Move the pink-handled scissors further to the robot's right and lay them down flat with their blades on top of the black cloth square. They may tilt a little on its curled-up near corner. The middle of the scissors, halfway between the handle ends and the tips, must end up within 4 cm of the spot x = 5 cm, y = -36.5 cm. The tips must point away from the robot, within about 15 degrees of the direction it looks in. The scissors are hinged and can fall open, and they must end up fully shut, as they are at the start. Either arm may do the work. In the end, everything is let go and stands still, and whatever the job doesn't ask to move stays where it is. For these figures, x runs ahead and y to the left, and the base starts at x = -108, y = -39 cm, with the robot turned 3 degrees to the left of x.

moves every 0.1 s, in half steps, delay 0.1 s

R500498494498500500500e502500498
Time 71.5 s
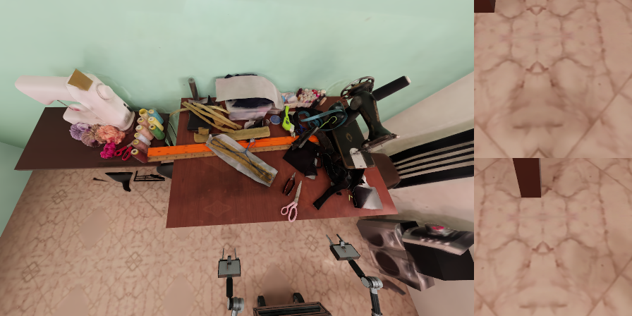C569 R704800198499568573600498503082e712759054 L495808178498569573600500502082e492761034 E500519

R491494472490500504500e500502494 L494506498
R491488448482500504500e502502488 L494506498
R492480430478500503500e506502484 L496504498
R492474414476500503500e508502482 L496504498
R494472406474502503500e508502482 L496502500
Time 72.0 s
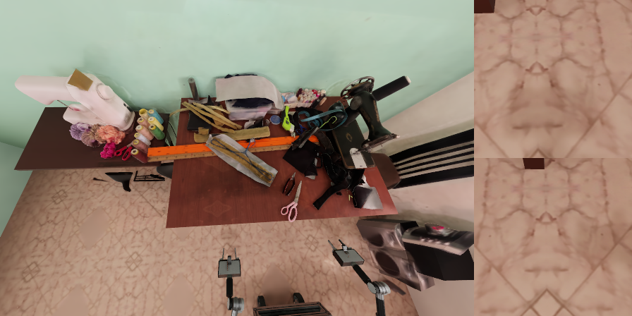C569 R703797186499578563600498504082e714759053 L495808178498569573600500502082e492761034 E500519

R496474410476502501500e508500484
R496476426482502500500e506500488
R493486452488502502500e502500492
R492494482e498502496
R492500496
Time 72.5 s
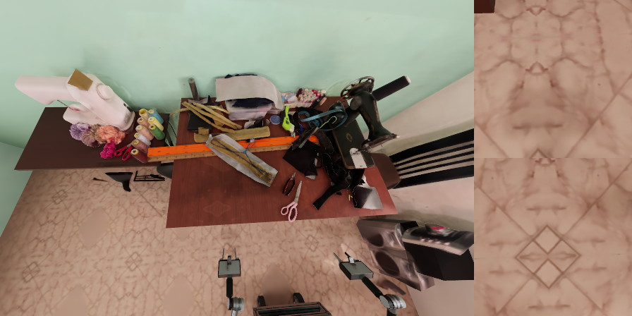C569 R704791169500587549600498503082e716759050 L495808178498569573600500502082e491761034 E500519

R490500498
R490500498
R492502498
R492502498
R494500498
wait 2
L496500500e498500500
L480494505504498500500e486498500
L458484511508496502500e470496499
L434476516510492504500e454492501
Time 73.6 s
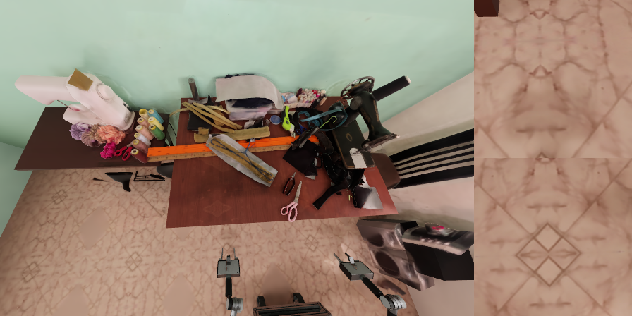C569 R704791168500587549600499502082e716759050 L492807179498567574600501503082e489760034 E500519

L413466522512492504500e438488502
L397452527516492506500e424482502
L383436531520490507500e412474502
L375420535524492507500e404466503
L369400539526494507500e394456503
